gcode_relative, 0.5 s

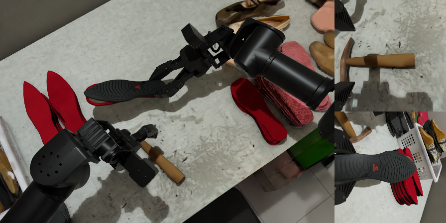R 522 -122 91, 5 87 -49, 94 -21 -27, 47. L 381 -3 97, 4 -33 -94, -25 91 -33, 92. Camera 211 13 958, 25 -14 -96, -49 -87 0

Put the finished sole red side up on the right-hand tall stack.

T1 G91 G1 X-10.7 Y29.6 Z30.6 A14.4 B9.6 C-8.5 S3.1
T2 G91 G1 X31.2 Y23.6 Z30.1 A-17.2 B-10.4 C2.1 S91.5
